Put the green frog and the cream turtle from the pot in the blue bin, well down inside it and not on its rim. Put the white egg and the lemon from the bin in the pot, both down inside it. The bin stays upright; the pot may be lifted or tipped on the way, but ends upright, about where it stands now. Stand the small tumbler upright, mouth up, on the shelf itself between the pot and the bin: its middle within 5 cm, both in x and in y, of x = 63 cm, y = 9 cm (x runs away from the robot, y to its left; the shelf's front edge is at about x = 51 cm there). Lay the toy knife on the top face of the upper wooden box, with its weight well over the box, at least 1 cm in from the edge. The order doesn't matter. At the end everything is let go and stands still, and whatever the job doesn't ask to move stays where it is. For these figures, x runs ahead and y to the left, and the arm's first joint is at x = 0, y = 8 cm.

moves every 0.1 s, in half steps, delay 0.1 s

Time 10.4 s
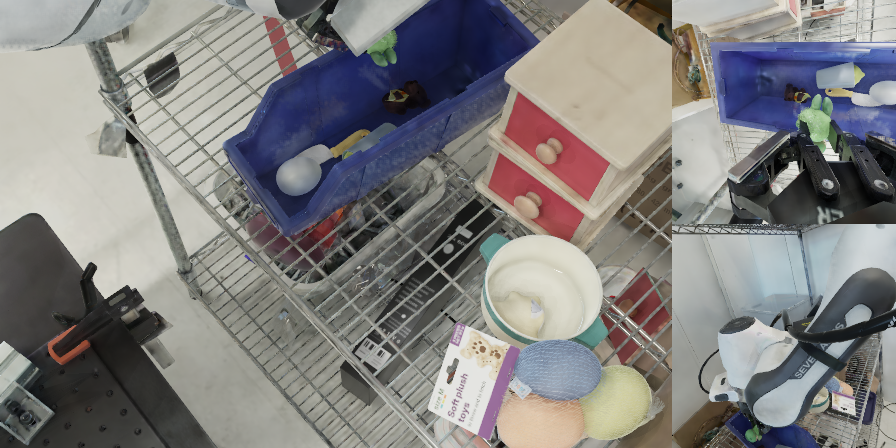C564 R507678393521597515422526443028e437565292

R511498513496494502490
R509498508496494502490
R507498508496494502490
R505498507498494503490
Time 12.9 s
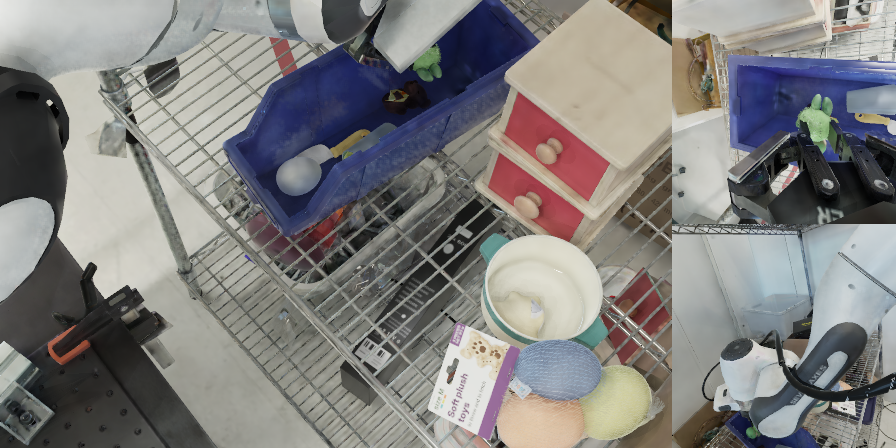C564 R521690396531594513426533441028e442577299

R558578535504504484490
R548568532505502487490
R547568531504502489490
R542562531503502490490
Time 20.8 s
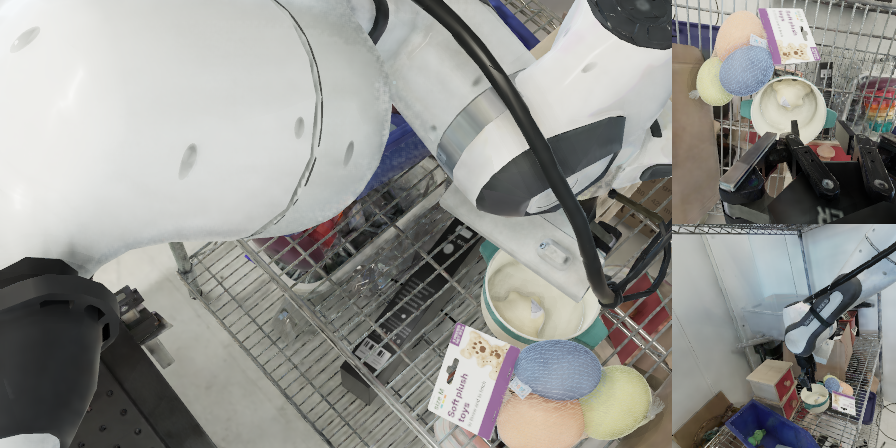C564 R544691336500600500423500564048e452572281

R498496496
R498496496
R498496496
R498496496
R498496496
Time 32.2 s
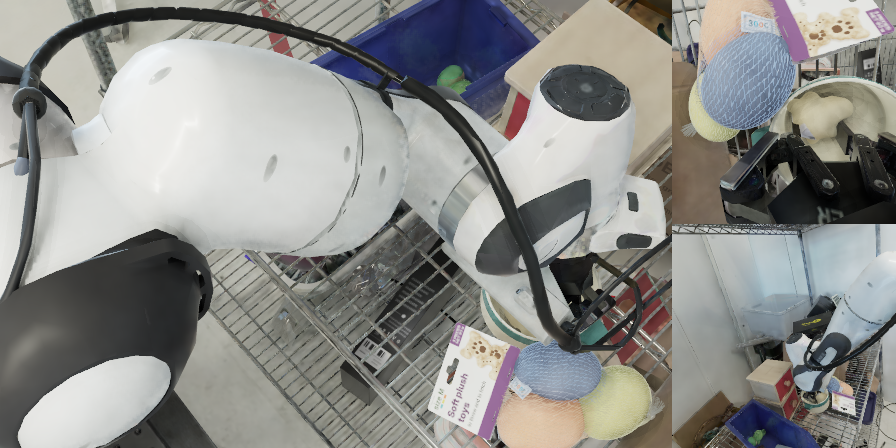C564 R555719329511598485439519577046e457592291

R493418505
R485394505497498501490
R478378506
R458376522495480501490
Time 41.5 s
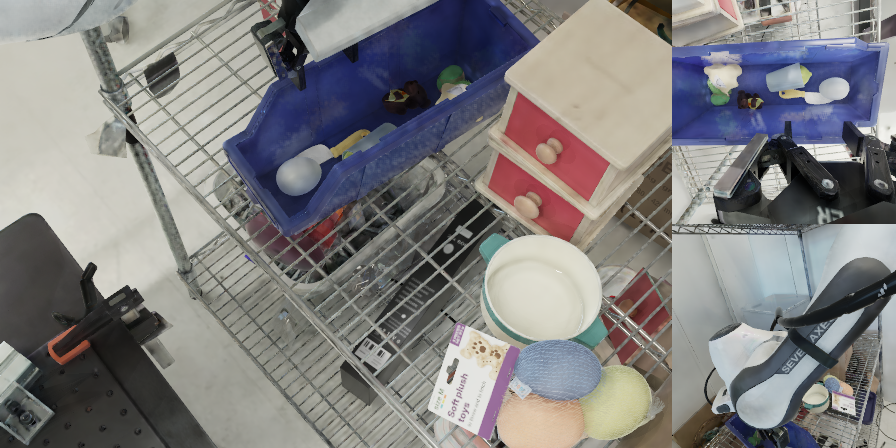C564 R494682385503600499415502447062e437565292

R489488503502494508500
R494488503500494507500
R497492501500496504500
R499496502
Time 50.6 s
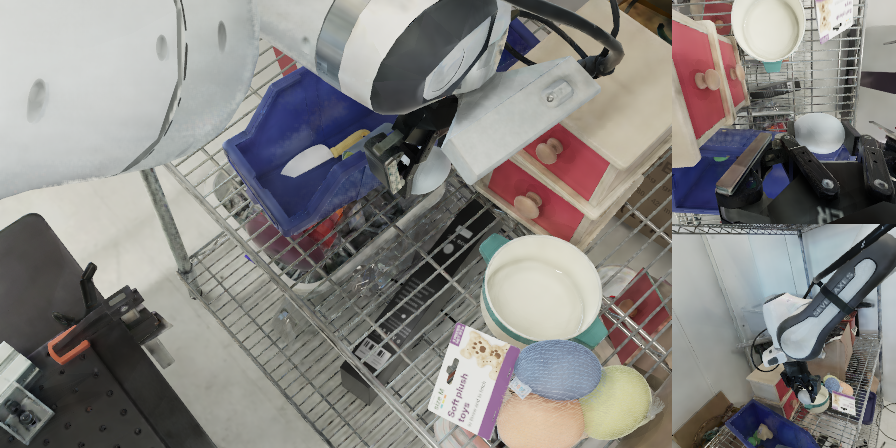C564 R521678347501600496422499437056e443559275

R643538407512492479490
R638564424510492483490
R623598450506492490490
R614624473506492494490
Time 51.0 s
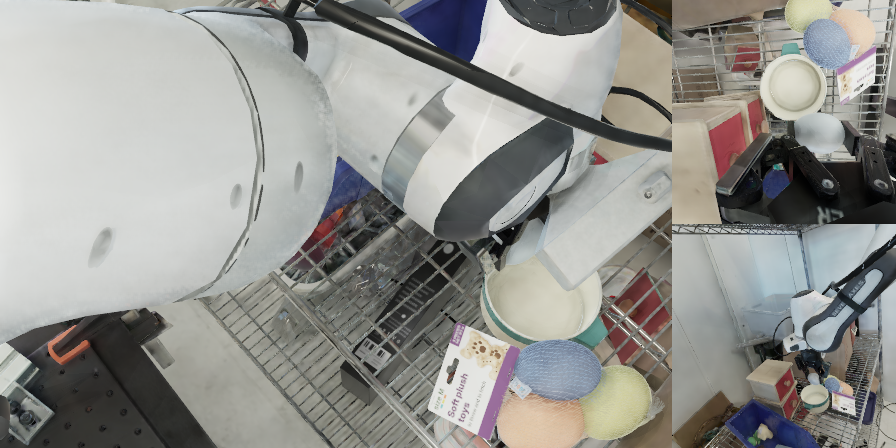C564 R542683331513599502423511437056e448562269

R595626495504492498490
R579618506503494499490
R559598510503494499490
R544580511
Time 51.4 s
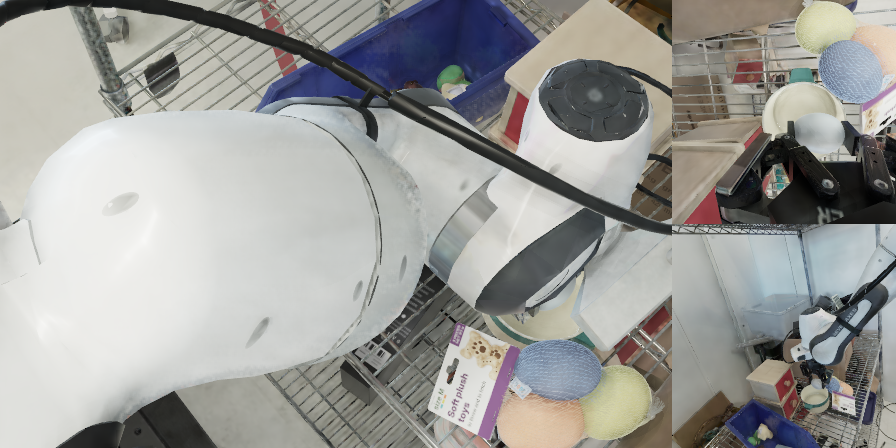C564 R551700327515599503423513437056e457573270

R535570511501494498490
R530566508498494499490
R528560507
R527554506
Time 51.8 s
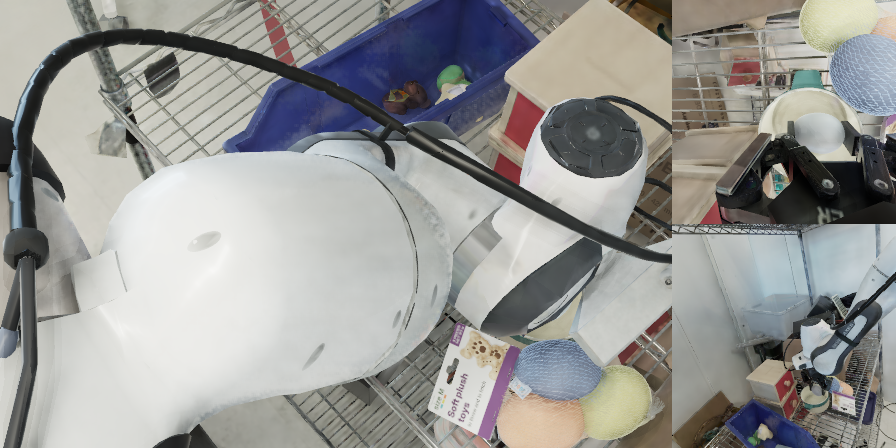C564 R553710328514599504424513437056e461580271

R527538506
R525524505
R525514505
R523510504
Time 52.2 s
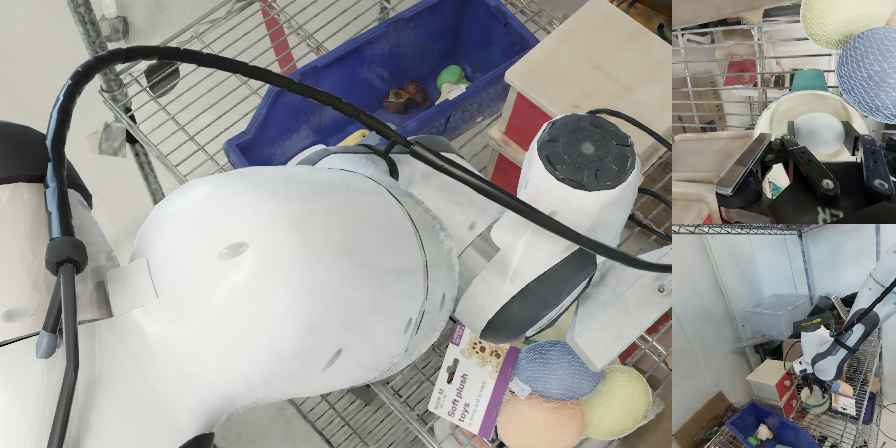C564 R553714328514599504424513436056e463584272

R521508503
R521510500
R518510501
R512510500
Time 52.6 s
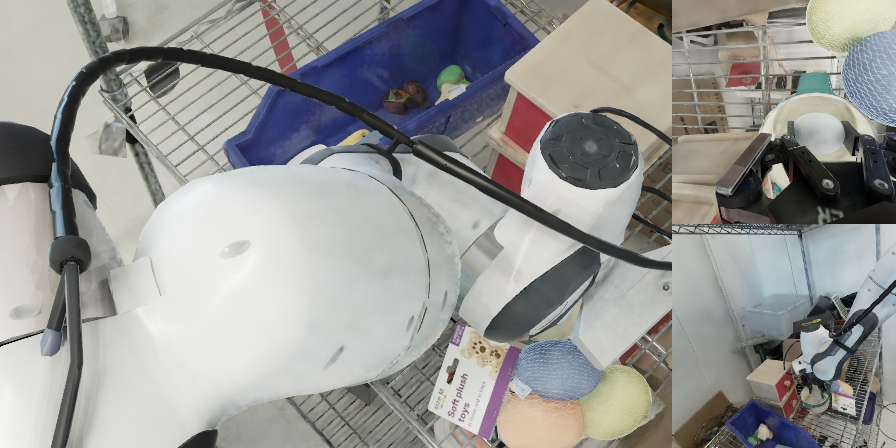C564 R555714328515599504425514436056e463585273

R506506501
hold
hold
R497496498
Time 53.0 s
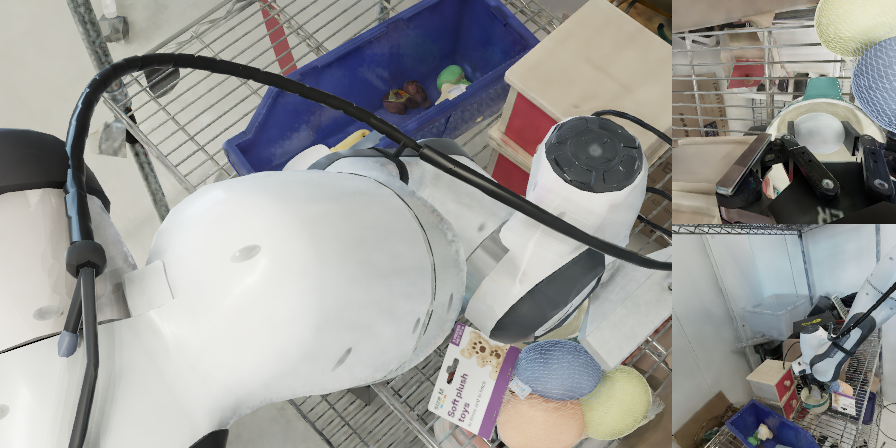C564 R557716329516599504426514435056e464587273

R495496497
R495496497
R494496499
R494496499
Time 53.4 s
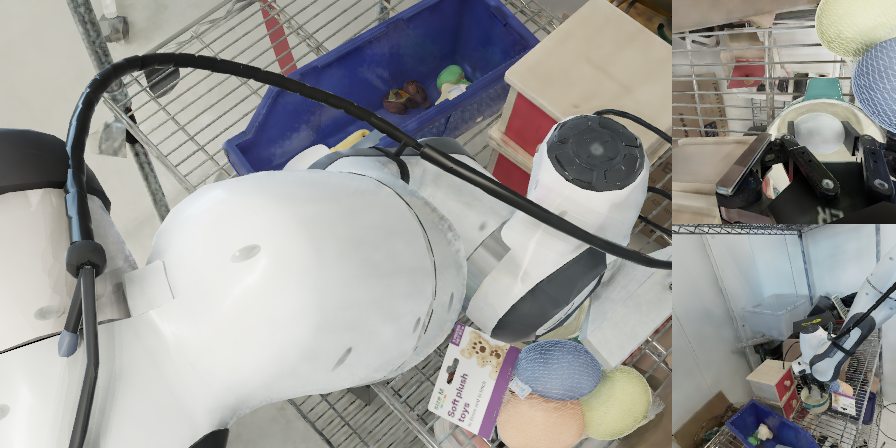C564 R557716329515599504426514435056e464587273

R496496500
R496496500
R496496500
R496496500
R496496500
R496496500
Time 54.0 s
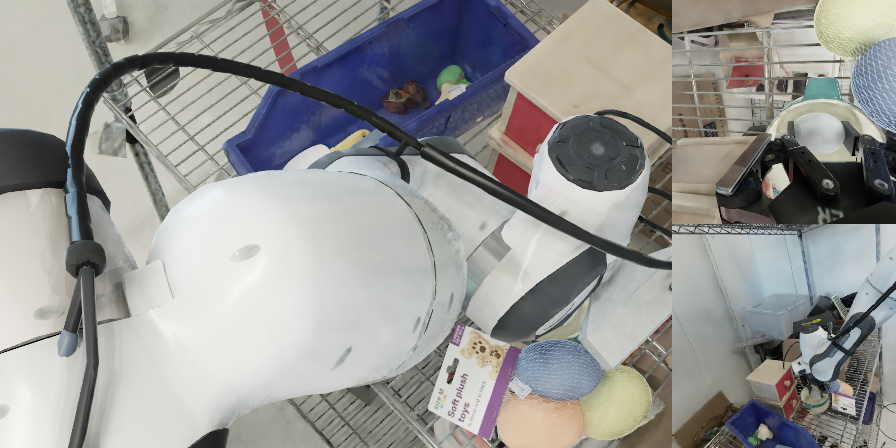C564 R557716329515599503425514435056e464587273

R496498500
R496498500
R497500498
R497500498
R497500498500500500514
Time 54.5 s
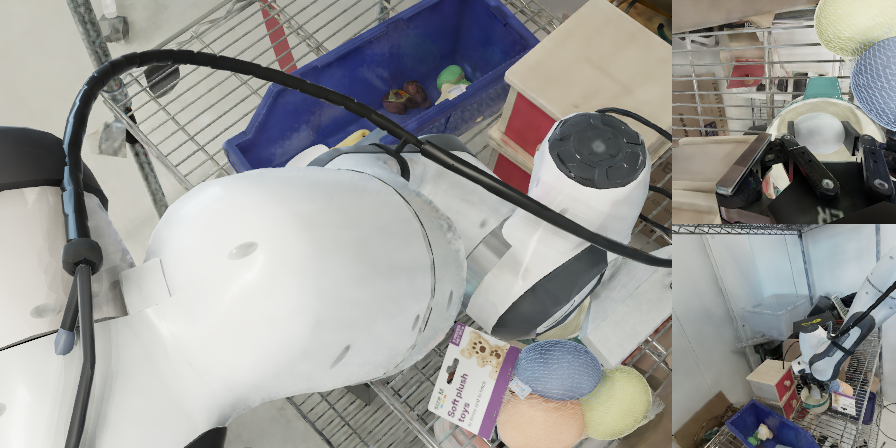C564 R556715329515599503425514435056e464587273

R497500498500500500510
R498500499501500498510
hold
hold
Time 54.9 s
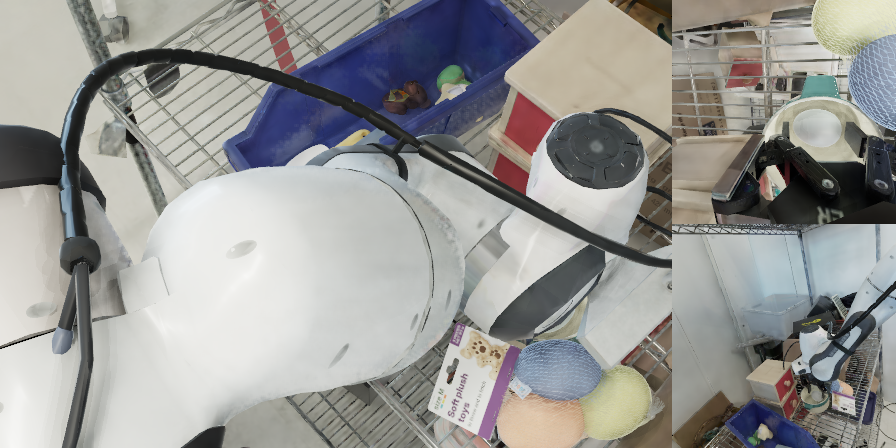C564 R556715329514599503425513435066e464586273

hold
R504500500
R504502500
R504502500
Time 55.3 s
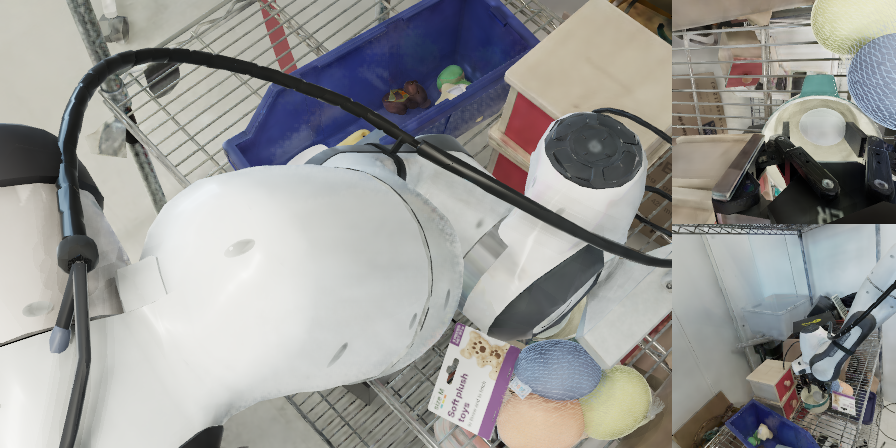C564 R556715329515599503425513435066e463586273

R503502499
hold
hold
hold
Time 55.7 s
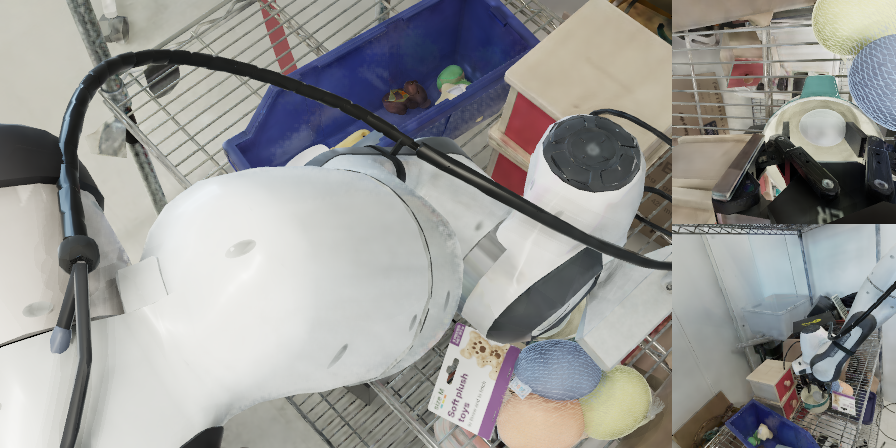C564 R556715329515599504425514435066e463586273

R503480499
R502460501
R500428500
R497404498
R473374503
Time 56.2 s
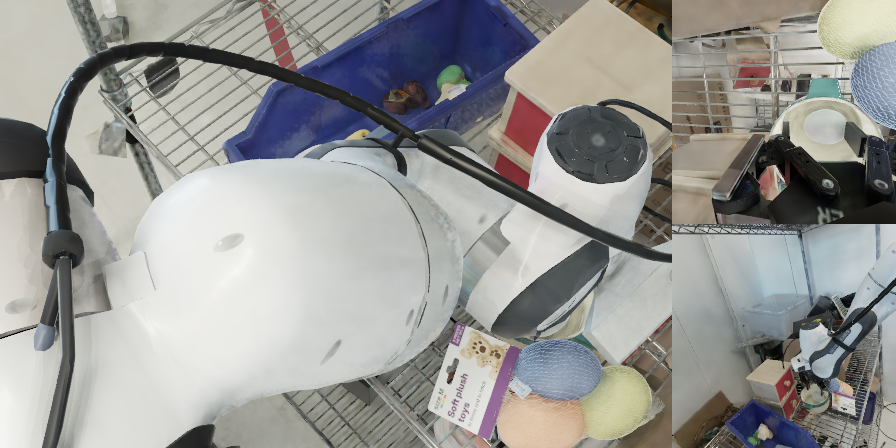C564 R558710329517598504426516435066e462583273

R453354510499500506500
R408356535498504508500
R373368557497506510500
R350408589494516510500
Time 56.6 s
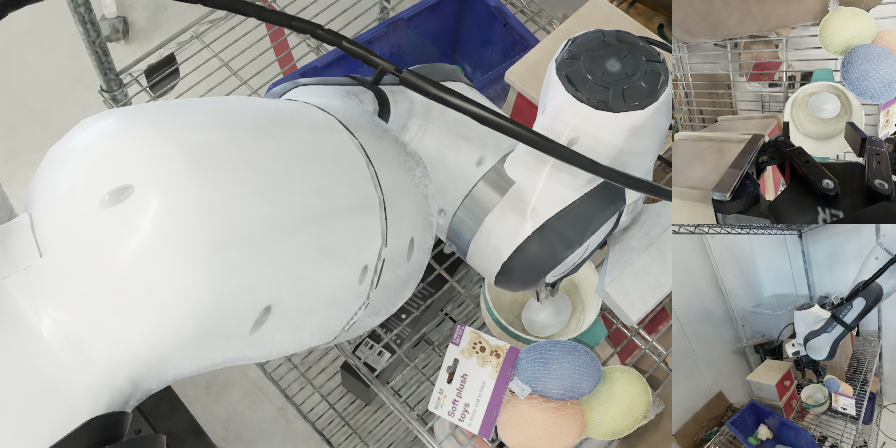C564 R554691333518598505426517435066e456572271

R341440612491524511500
R350476633489532512500
R363500643488538514500
R380512646487540511500
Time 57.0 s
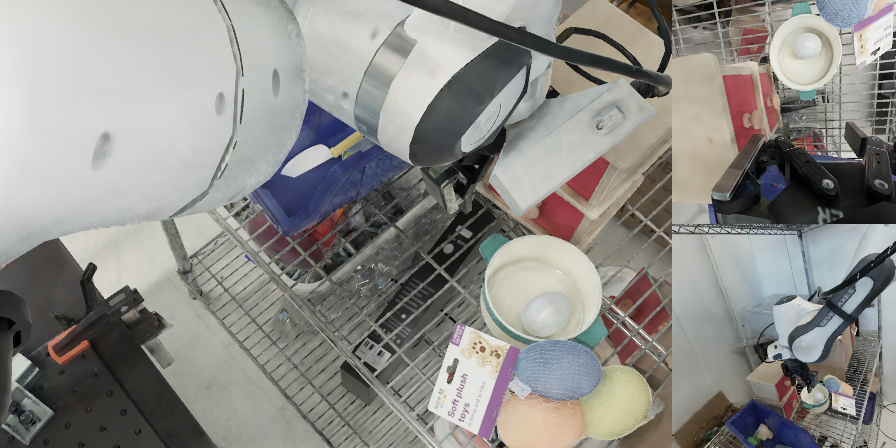C564 R531681351513599501419511442066e445563277

R397516648487542511500
R421518639488538509500
R436522627489536507500
R463522596492528507500
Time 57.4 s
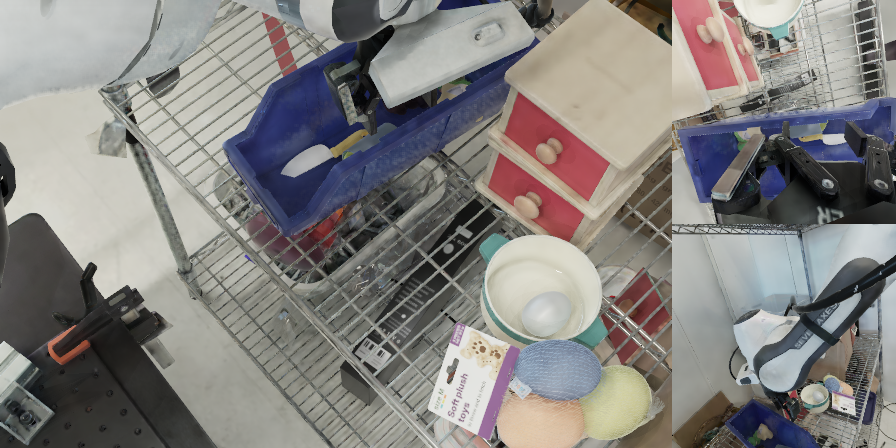C564 R512681371508599494410505457066e441565288

R483520571493522505500
R499514541495516504500
R509510524496512502500
R511506513496508502500
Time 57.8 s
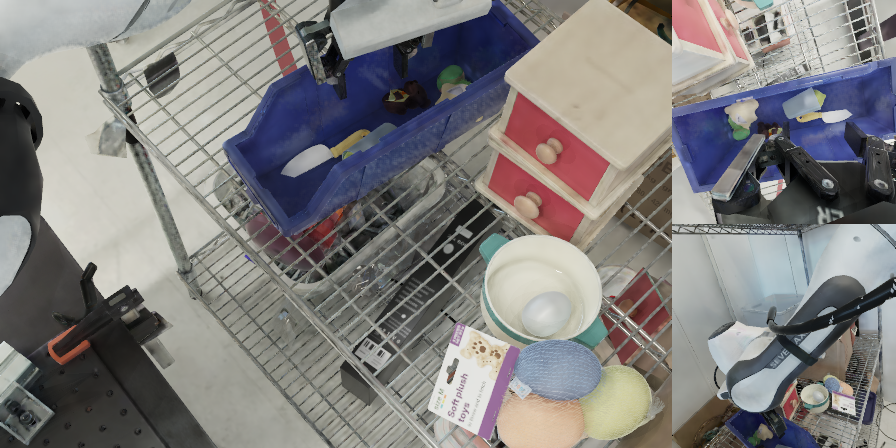C564 R506683381506599491407502464066e441571295

R510504510496506502500
R506504510496506502500
R503504511496506502500
R505504512
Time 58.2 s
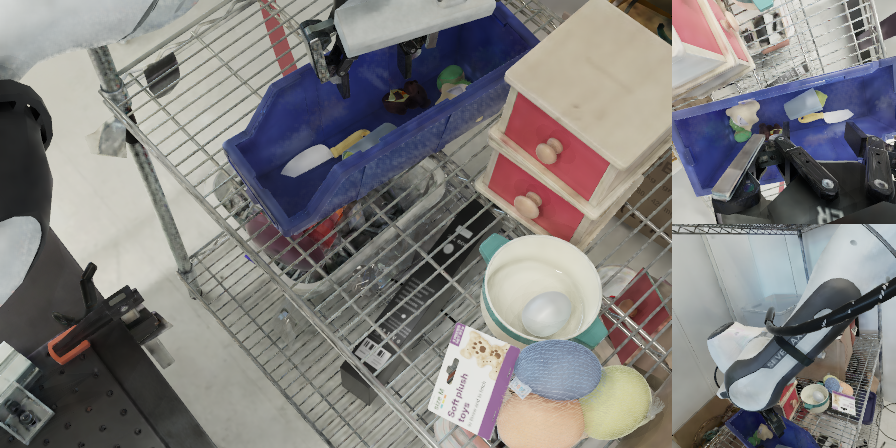C564 R507684381505599490406501466066e441572295

R505502512
R505500507
R505498503
R503496499
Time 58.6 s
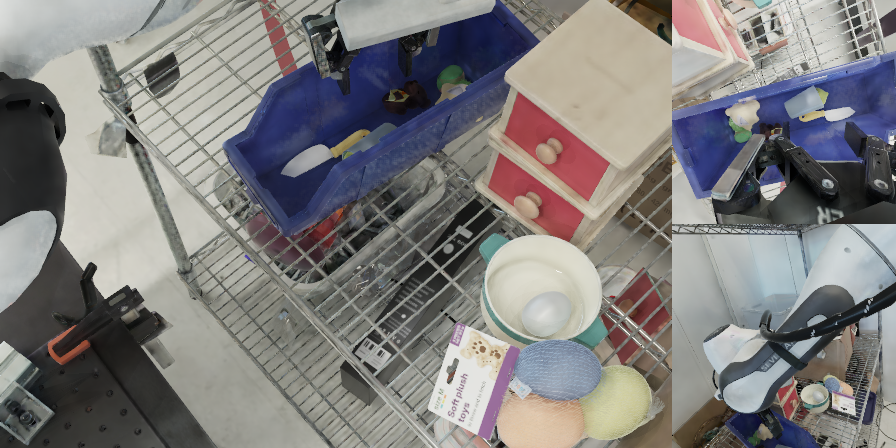C564 R508684383504599489405501467066e442574297

R501496498
R499498497
R498498496
R498500496
R498500496
R498500496
R498500496
R498500496
R498500496
R498500496
R498498496
R498498496
hold
R498496499
R500496500
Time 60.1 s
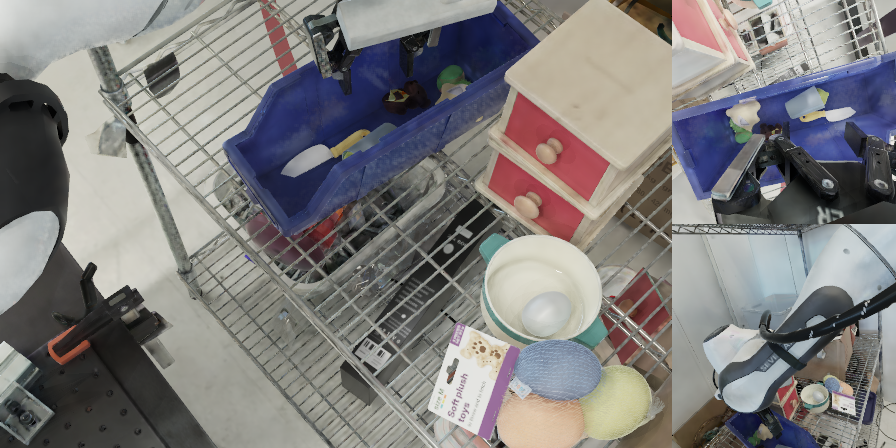C564 R508685382504599489405500468066e442575297

R500496500
hold
hold
hold
hold
